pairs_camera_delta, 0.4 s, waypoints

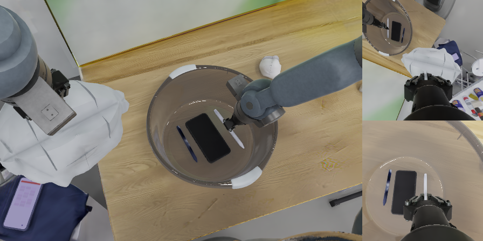R 156 23 1019, -12 26 96, 85 -48 23, 11. L -241 -28 606, -15 14 98, -71 68 -20, 11. Camera 948, 0 -42 -91

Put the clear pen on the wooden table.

R: position x=-18 y=-49 z=-132 grip=-11 | L: position x=+0 y=+0 z=+0 rotation rx=-0.1 ry=+0.0 rz=+0.0 grip=-11
